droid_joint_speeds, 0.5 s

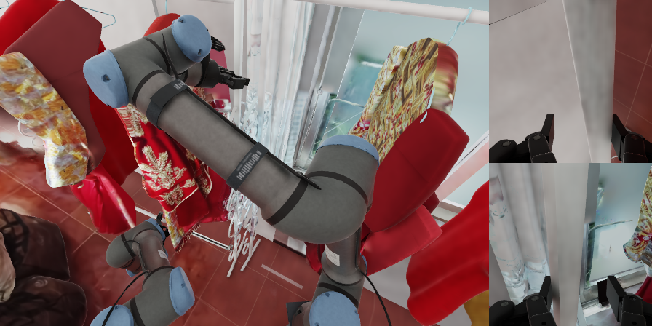R joints -34 -109 -47 -148 29 127, 584 -66 1629, 57 -71 -40, -78 -62 0, 53. L joints -56 -211 -45 41 68 133, 724 494 571, 84 12 -53, -53 42 -74, 53. Camera -79 -40 1960, 68 -4 -74, -5 -100 1

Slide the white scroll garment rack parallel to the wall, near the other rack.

[0.00, 0.00, 0.00, 0.00, 0.00, 0.00, 0.40, 0.04, 0.00, -0.05, 0.04, -0.04, 0.03, 0.40]
